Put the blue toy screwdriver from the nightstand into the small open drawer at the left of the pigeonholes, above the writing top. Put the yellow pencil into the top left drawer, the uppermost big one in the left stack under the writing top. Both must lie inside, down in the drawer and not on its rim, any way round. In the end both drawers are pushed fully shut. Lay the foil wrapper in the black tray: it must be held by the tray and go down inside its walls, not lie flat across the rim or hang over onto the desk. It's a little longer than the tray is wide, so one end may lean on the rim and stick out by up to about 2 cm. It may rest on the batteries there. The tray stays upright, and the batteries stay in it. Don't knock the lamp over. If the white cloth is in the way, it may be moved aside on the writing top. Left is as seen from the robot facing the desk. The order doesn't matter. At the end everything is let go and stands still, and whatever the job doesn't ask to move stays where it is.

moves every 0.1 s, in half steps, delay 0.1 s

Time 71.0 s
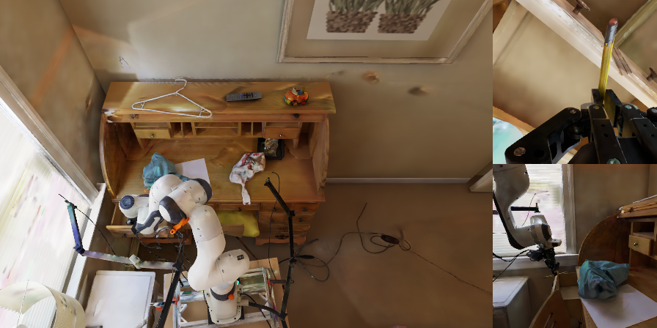C556 R358909432489597519423504436006e447770391

R504502500
hold
hold
hold
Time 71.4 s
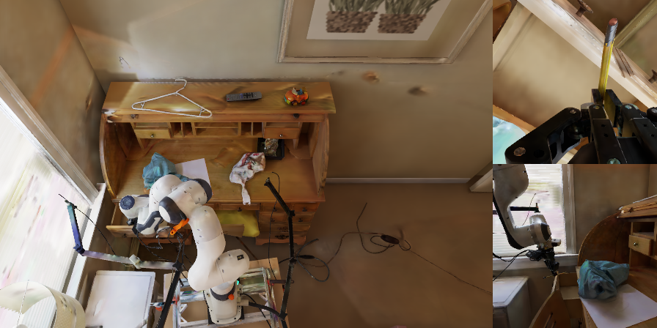C556 R359909432489597520423504436006e447769390

hold
hold
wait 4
R495532522499484488494
R494562544500466478494
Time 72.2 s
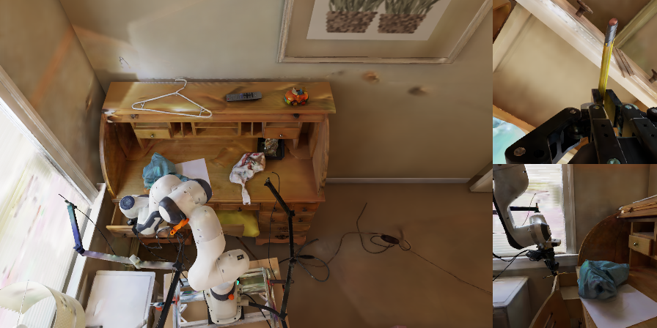C556 R359909432490597520423504436006e446770391

R481586564501458471494
R465600579502456470494
R449602584507474481494
R434598586512490490494
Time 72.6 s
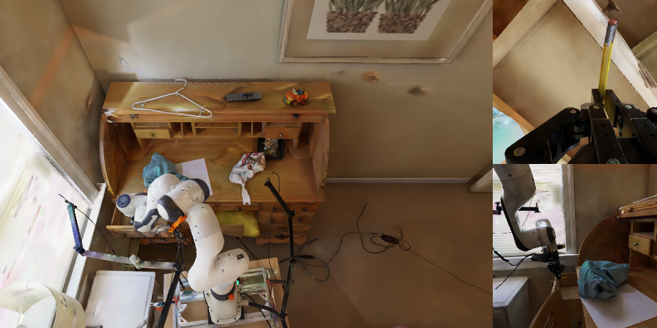C556 R358918441500598521436516425006e441778396

R438600574512514504494
R443602563512532513494
R457610545506542519494
R468616533499546524494
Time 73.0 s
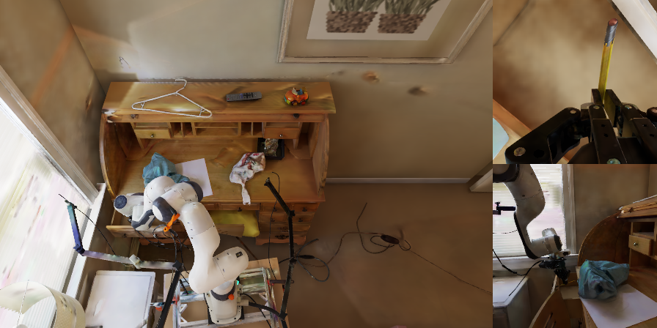C556 R352930449500597526427518434006e434791400

R479614523495540522494
R488608519493532519494
R490592515493524514494
R489576512494518512494
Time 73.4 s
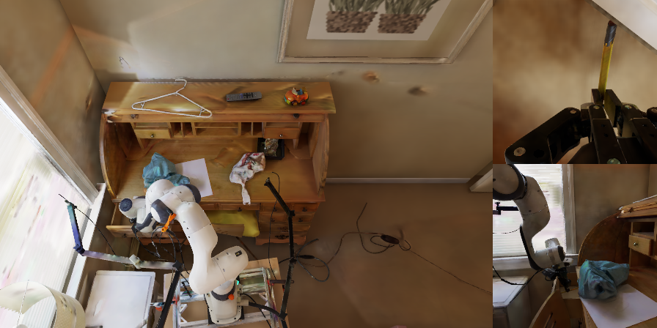C556 R351944450497597523415509448006e430801403

R487552512495512509494
R488534510496506507494
R489522508497502505518
R490516506497502505518
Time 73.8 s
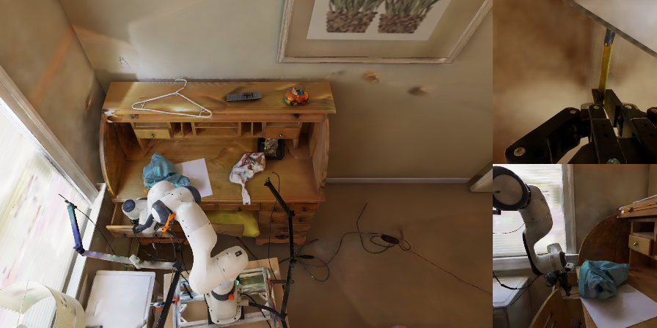C556 R351949451496598522413507452006e430806405

R493516505497502505517
R494516504497500505509
R495516502
R497514501
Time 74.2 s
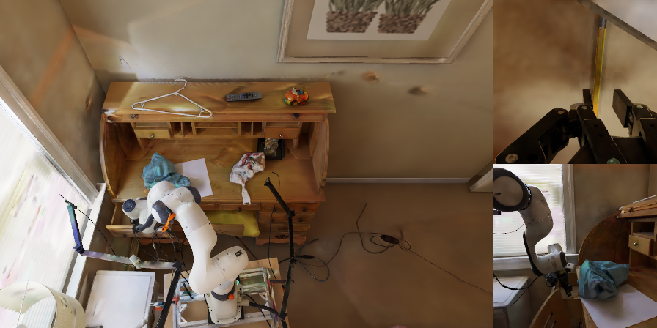C556 R350950451494598521412505453024e430807405

R497508501
hold
hold
R500496500
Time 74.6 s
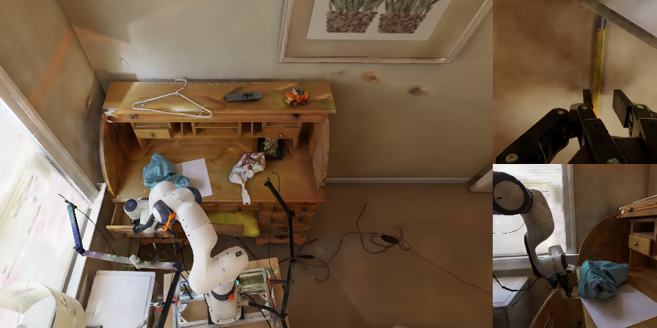C556 R350951451493598520412503453024e430809406

R502496501
R503498499
R503498499
R503498499
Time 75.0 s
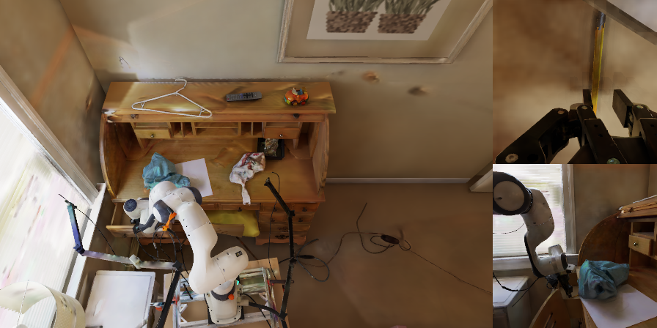C556 R349951451493598521412504452024e430809406

R503498499
R503498499
R503498499
R503498499
R503498499
R503498499
R503498499
R503498499
R503498499
R503498499
R503498499
R503498499
R503498499
R503498499
R503498499
R503498499
R503498499
R503498499
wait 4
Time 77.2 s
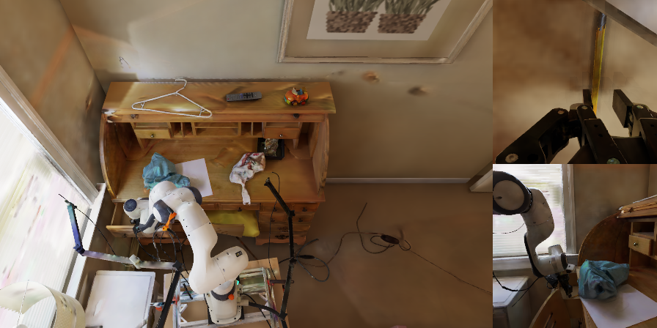C556 R350951451493598521412504452024e431807406

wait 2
R502468496500504500500
R503436495499506497500
R505400487499510497500
R507374477497512496500
R512360454499514497500
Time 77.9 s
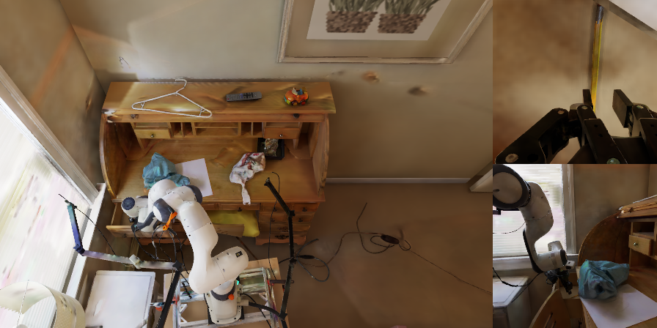C556 R349941451494598521411505454024e432800404

R516356434500514496500
R520378407502514496500
R523402388504512496500
R524440373506510496500
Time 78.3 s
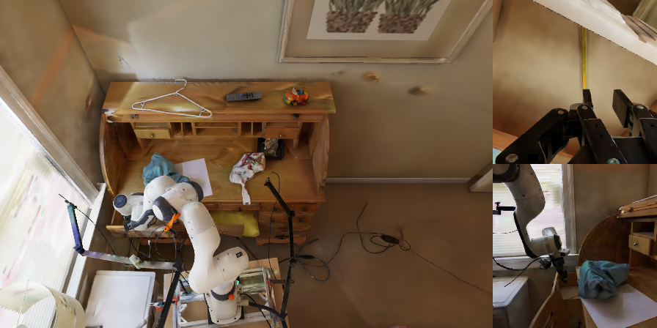C556 R350922441497597522410507458024e435785398

R524470369508510497500
R520504376508508497500
R518528386510508498500
R510562413506506501500
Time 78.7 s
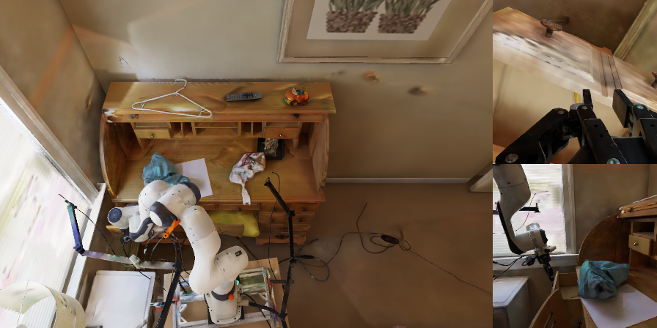C556 R354921421501597525409511460024e434777390

R504586435505506503500
R492602467504506506500
R484614487501506507500
R476602517498506508500
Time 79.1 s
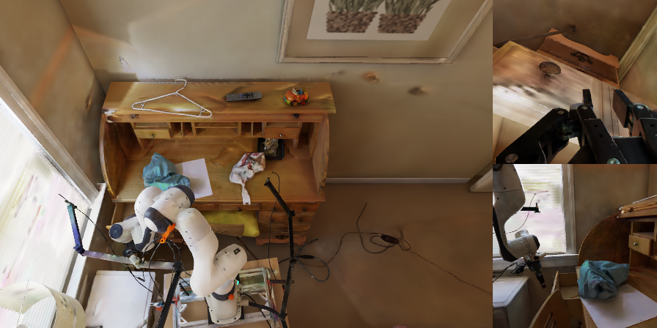C556 R358931413503596528408514462024e429780388

R467584539498504508500
R461558559504504513500
R458538569510504516500
R461526581516504522500
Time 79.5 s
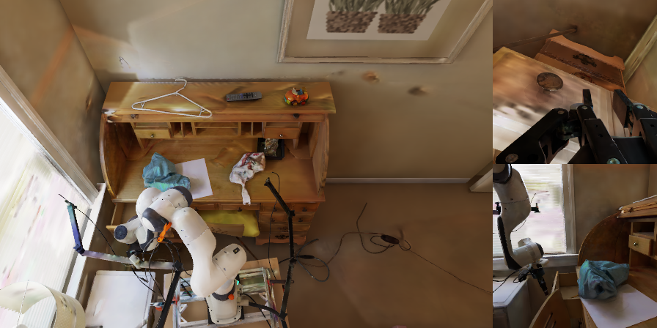C556 R358939420502595530408513464024e426786390

R464520589521504524500
R465518601525504526500
R466516615528506525500
R465516621528506525500
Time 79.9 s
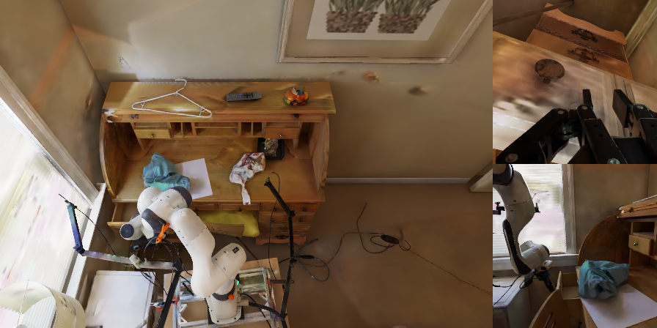C556 R358940432494591541406508468024e425789391

R465514621527504527500
R465516613525504526500
R466516602521502524500
R466518588517502520500
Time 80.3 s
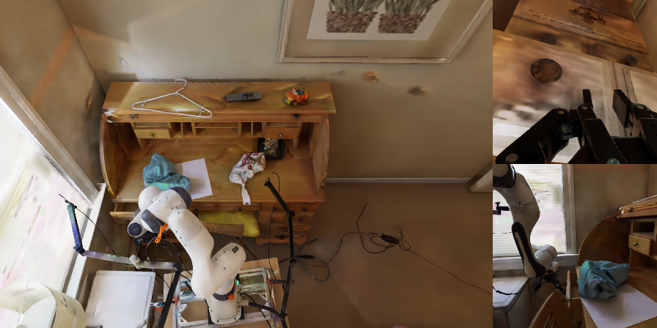C556 R357939448486584553404503471024e424792392

R467518578515502519500
R471520566512502515500
R474520556511500514500
R477522545508500511500
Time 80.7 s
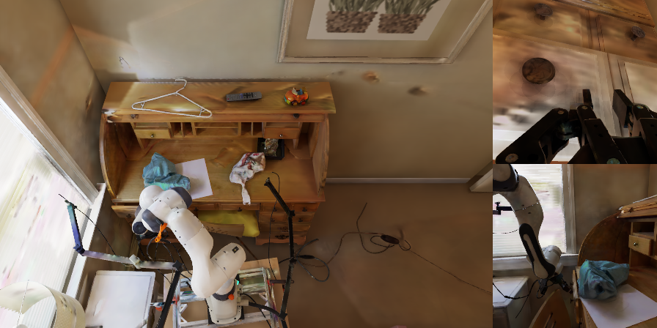C556 R356939456482579559404499472024e423795394

R479522537504500509500
R479520532504500509500e507536526
R480520530503500508500e511536528
R481520529503500508500
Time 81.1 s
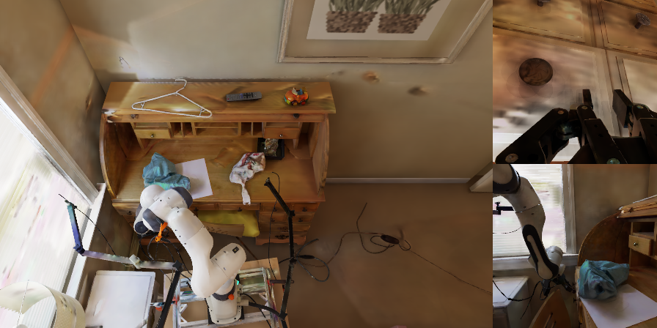C556 R355939460480576562404498471024e424796395

R483522529503502508500
R483522525503500508500
R484522519501500507500e505532521
R484522514
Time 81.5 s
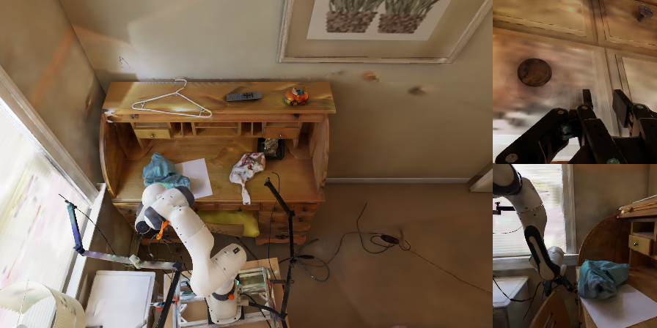C556 R355939463479575563404497472024e425797397

R483522512
R484522510
R484522510
R487520509
